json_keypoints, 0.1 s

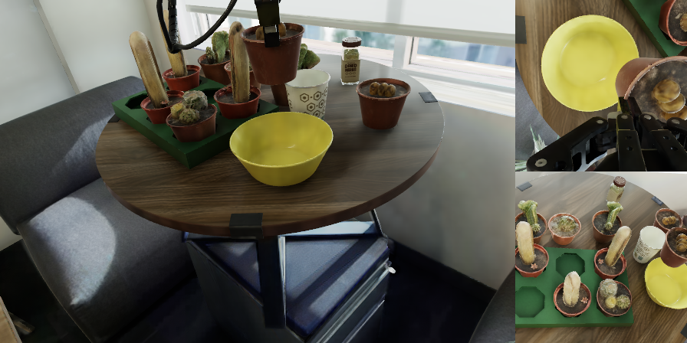R 598 -210 231, 14 13 -98, 71 68 19, 4. Camera 229 -578 379, 52 62 -59, 71 -70 -11
{"arm": {"points": [580.8, -224.7, 349.1, 589.3, -217.9, 229.0, 606.5, -201.4, 233.6]}}

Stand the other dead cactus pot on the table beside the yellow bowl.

{"arm": {"points": [604.3, -259.4, 337.4, 616.4, -247.8, 218.1, 630.7, -234.2, 222.6]}}
